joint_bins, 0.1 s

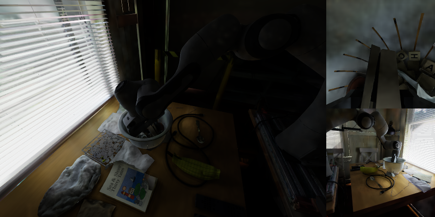R joints -9 64 22 -72 -29 108 -72, 654 48 92, -35 -18 -92, 61 70 -37, 41. Camera 484 485 607, 19 -75 -63, -97 -26 1

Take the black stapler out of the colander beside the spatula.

127 123 129 125 129 125 128 118
